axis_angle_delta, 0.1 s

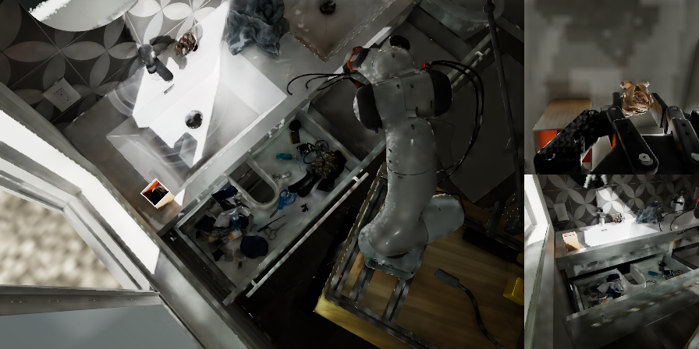R 274 -536 -157, 9 -1 -100, 95 -30 9, 34. Camera 266 345 1240, 14 -26 -95, -88 -48 0

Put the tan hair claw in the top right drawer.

position: 0.0 -0.9 -3.7; rotation: -0.97 -0.23 0.02 1.3; gripper: 0.0
